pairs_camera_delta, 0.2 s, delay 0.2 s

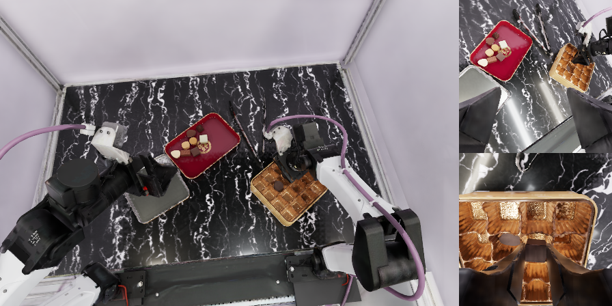R 183 58 895, -27 8 96, 75 -60 27, 29. L -165 27 633, 48 -55 68, 86 14 -49, 87. Camera 915, -1 -42 -91

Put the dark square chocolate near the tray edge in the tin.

R: position x=+3 y=+1 z=+6 rotation rx=-0.8 ry=+1.3 rz=+0.0 grip=-15 | L: rotation rx=+0.1 ry=+0.0 rz=+0.0
